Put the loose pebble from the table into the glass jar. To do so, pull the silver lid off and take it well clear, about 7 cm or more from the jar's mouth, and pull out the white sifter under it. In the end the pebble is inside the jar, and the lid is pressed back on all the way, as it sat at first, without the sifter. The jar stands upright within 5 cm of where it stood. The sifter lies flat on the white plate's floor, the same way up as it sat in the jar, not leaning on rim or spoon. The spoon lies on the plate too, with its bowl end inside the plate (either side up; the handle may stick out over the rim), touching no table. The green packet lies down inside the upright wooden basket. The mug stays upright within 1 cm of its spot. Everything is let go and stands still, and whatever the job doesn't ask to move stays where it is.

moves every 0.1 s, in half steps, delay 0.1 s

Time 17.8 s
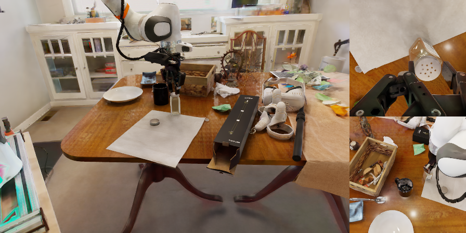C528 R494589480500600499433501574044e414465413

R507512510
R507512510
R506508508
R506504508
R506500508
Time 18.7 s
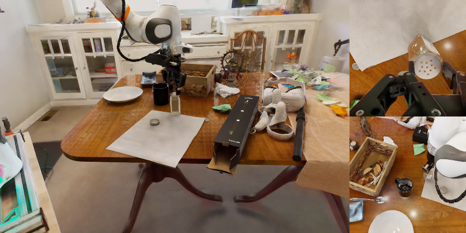C528 R495591482501600500432501573044e415466414

hold
R496500500
R496500500
R496500500
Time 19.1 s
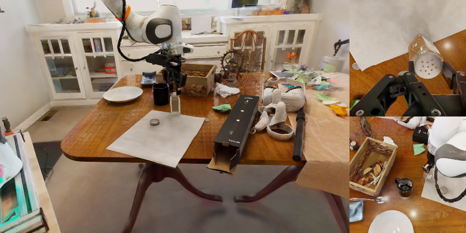C528 R495591482501600500432501573044e415467414

hold
hold
hold
R499498498498500501485
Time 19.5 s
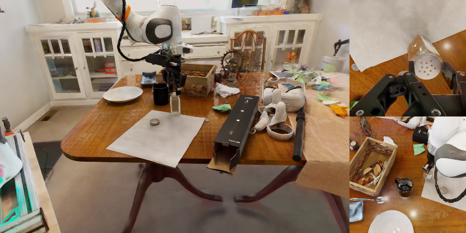C528 R495591482500600500432500573044e415467414

R500498500500500500485
R500498500500500500488
hold
hold
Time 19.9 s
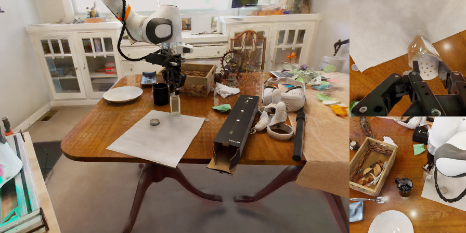C528 R495591482500600500432500573033e415466414

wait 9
R499496498
R499494498
R499490498
R499488498
R498476496
R498464496
R497454495
R497448493
R496460491
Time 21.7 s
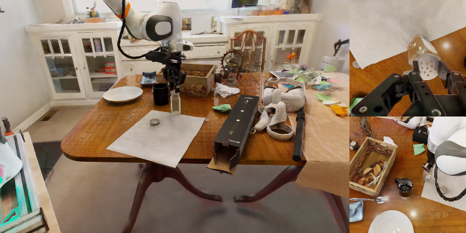C528 R495588482500600500432500573033e415465413

R496474491
R495488489
R495496489
R497496488
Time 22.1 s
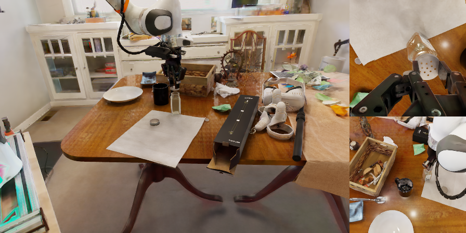C528 R495584483500600501432500573033e414464412

R497496488
R497496488
R496496491
R497496493
R495498494
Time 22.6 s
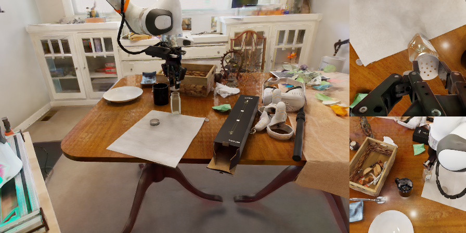C528 R495584482500600500432500573033e414463412

R496498495
R496500497
hold
hold
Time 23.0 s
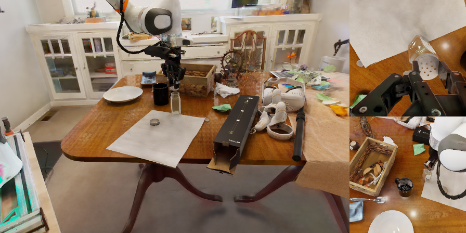C528 R494583481500600500432500574033e413463412

hold
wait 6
R489500514
R475498526500496500490
R441496557500490500490
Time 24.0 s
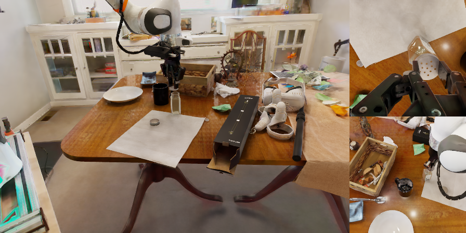C528 R493583481500600499431500573033e413463412

R411494583500486500490
R384494605500482500490
R367496615500482500490
R363496617500482500490
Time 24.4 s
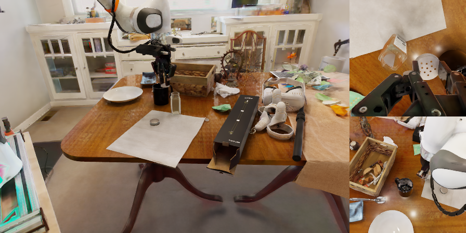C528 R481583493500600499425501566033e408462415

R364498614501482502490
R370498613501482502490
R376498615501482502490
R380502620500482500490
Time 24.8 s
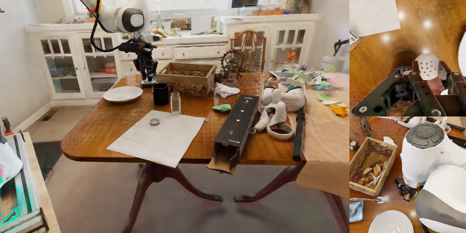C528 R456582512500600500416500554033e401463421

R380512624498482501490
R385544622498482501490
R393576620498480501490
R420614601496480502490
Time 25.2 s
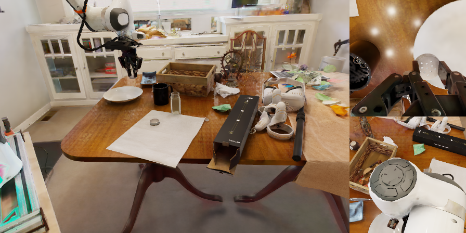C528 R439583526501600500410501544033e396466426

R441640584497482504490
R469640566499486503490
R487630555501488502490
R497602546504490503490
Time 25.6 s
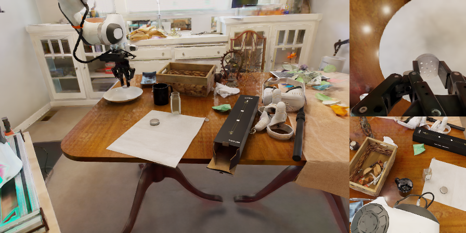C528 R427603535501600498406502534033e394479435

R501576539504492503490
R503554534505496502490
R503542530
R504528527
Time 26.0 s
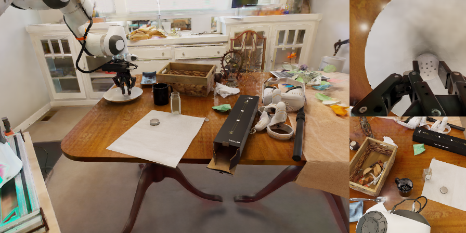C528 R427611537501600498405502532033e395487439

R502520523
R501514521
R501512521
R501512520
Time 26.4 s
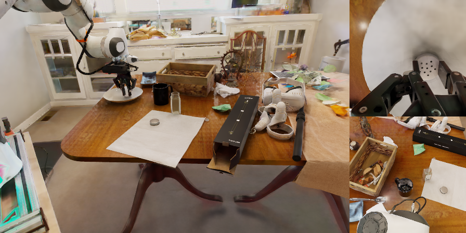C528 R427613538502600498405502532033e395489439

R502512519
R501512515
R503510510
R503506505
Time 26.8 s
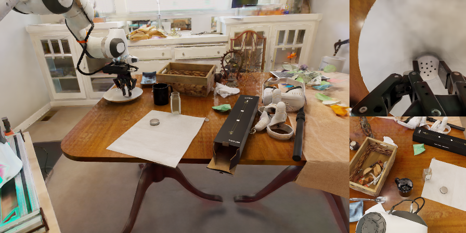C528 R427614540501600499405501531033e395490440

R504500503
hold
hold
R496498497
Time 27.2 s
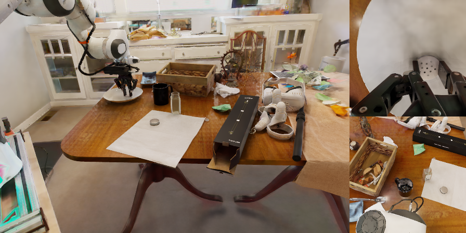C528 R428614541501600500405500532033e396492440

R496498497
R496498497
R498498496
R500498496
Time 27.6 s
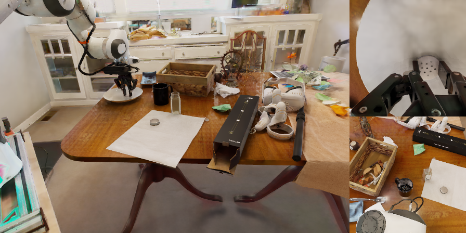C528 R427614541500600500405500532033e396492440

R500498496
R500498496
R500498496498500501517
R500498496498500501517
R500498496498500501516
R499498498500500500508
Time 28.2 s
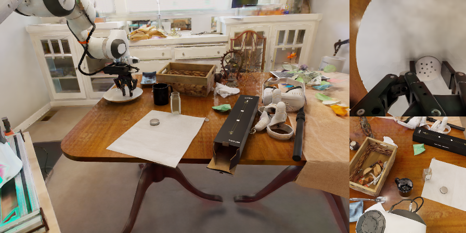C528 R427615540500600500405500532049e396492440

hold
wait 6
R500478500504498498500
R502458499509498496500
R521438501518496491500
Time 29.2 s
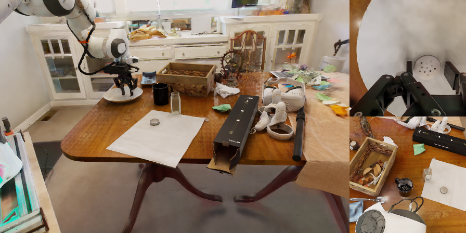C528 R427613541500600501405500531049e396491439

R538426502526494485500
R587442501533494482500
R625464502537492480500
R648488504537492480500
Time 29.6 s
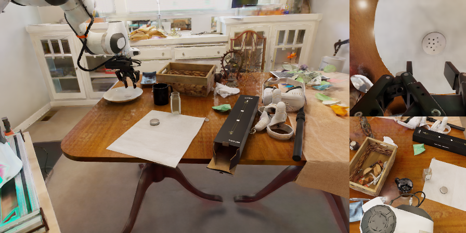C528 R435604545507599515404502529049e397484437

R655506510537492480500
R627522524526494485500
R597538540520496490500
R559542549511496495500
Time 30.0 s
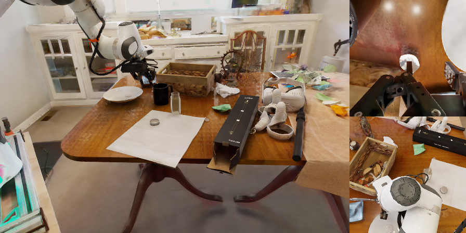C528 R458602545515594530404507527049e405485434

R538540557510496497500
R523532549508498498500
R515524535
R509516524
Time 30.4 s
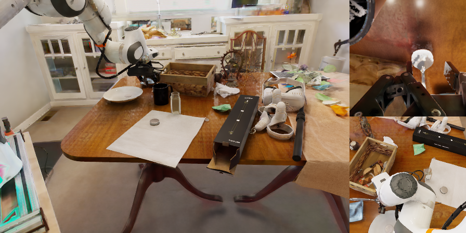C528 R463606549516593533404507526049e408492435

R507512519
R505510515
R504510513
R504512509
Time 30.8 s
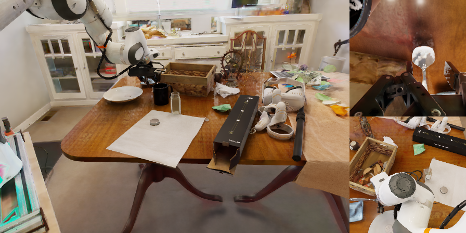C528 R464606551516593534404507526049e408495435

R505510506
R504506503
hold
hold
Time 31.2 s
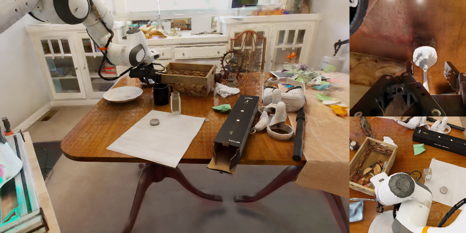C528 R464608552516592535404507526049e409497436

R497496499
R496496497
R496498497
R498498496
R498498496
R498498496
R498498496
R498498496
R500510496
R502524495
R505534496
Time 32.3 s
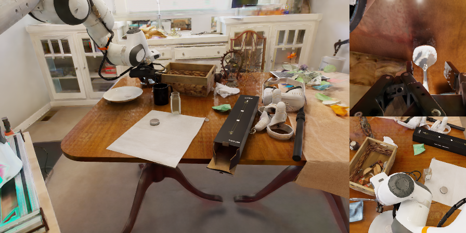C528 R464608552516592535404507526049e409497436

R505540497
R507540501
R511534508
R512524512
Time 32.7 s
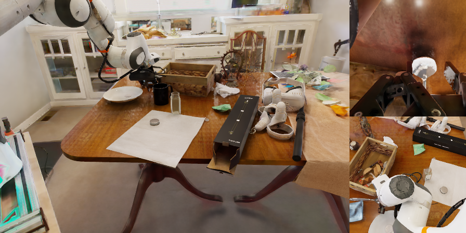C528 R463613550515593533404506526049e409499436

R513516514
R512510512
R511506513
R510506511
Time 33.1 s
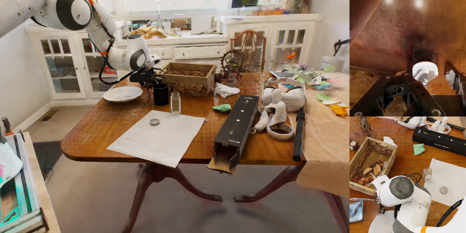C528 R464614551515593533404506526049e409501436

R510506511
R508506507502502499460
R507506505502502499460
R504502505502500499460
